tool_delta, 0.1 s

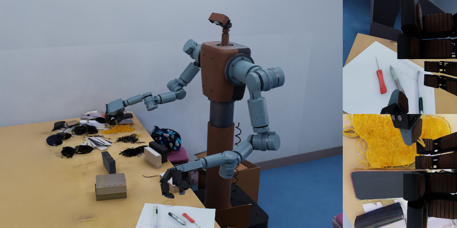R -362 852 2148, 22 95 21, 95 -16 -27, 7, tips -71 -83 98, -68 -98 103, -46 -107 100, -14 -81 60, 5 -92 53. L 23 787 1227, 13 90 -42, -69 -22 -69, 47, tips -74 75 107, -79 132 114, -56 144 113, -12 83 61, 8 91 52. Camera 893, 0 34 94, 100 0 0

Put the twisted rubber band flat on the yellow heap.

R500500502499499500499t500501501i500500500m500500500r500500500l500500501 L500500500500500500501t501501499i500499500m500500500r500500500l500500500
